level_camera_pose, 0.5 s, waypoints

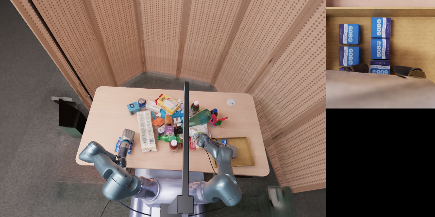R 477 1284 395, -2 93 37, 100 0 5, 42, tips -28 92 114, -46 131 134, -46 75 91, -54 66 72, -70 68 55. L -237 1258 470, -1 100 0, 17 0 99, 32, tips -4 93 118, 12 124 139, 18 75 88, 38 80 89, 57 85 83. Camera 1308, 0 86 51, 100 -1 0
R619821349498593537600500505042t500500500i500500500m500500500r500500500l500500500 L441815368499600500517500599032t500500500i500500500m500500500r500500500l500500500

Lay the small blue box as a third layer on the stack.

R620823349498593538600500505050i500499500 L441816367500600500517500599012t500500501
